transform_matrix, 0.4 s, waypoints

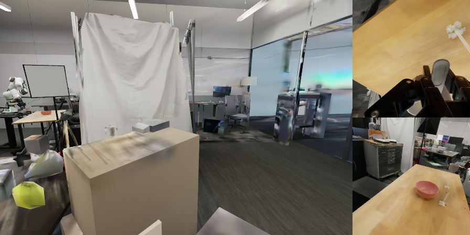R 520 -405 183, 42 -9 -91, 22 98 1, 20. Camera 2899 -3476 615, 7 98 -20, 100 -7 0
matrix: -0.882 0.221 0.417 0.520 0.204 0.975 -0.086 -0.405 -0.425 0.010 -0.905 0.183; gripper: 0.020

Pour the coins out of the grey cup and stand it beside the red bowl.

matrix: -0.769 0.519 0.374 0.574 0.464 0.855 -0.231 -0.328 -0.439 -0.004 -0.898 0.152; gripper: 0.000
